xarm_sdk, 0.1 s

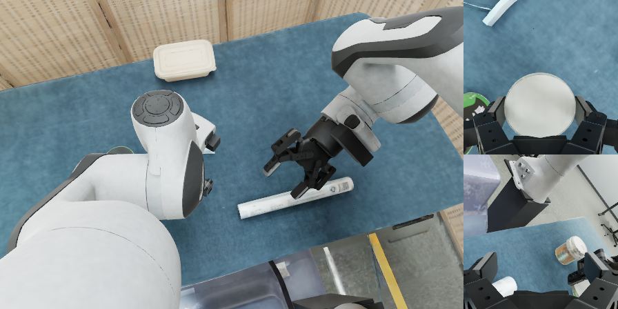R 328 -134 193, -47 78 -41, 45 62 65, 84. L 396 64 107, 0 3 -100, -68 -73 -2, 66. Camera 165 -6 776, 39 -6 -92, -18 -98 -1
right.set_servo_cartesian([328.3, -134.1, 192.6, 122.6, -39.6, -171.0])
right.set_gripper_position(844)
left.set_servo_cartesian([396.5, 63.8, 107.4, -178.8, 0.9, -42.8])
left.set_gripper_position(659)

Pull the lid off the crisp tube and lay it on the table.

right.set_servo_cartesian([330.6, -136.1, 193.5, 121.7, -39.0, -170.3])
right.set_gripper_position(845)
left.set_servo_cartesian([392.9, 58.9, 106.1, -179.9, 0.2, -42.2])
left.set_gripper_position(259)
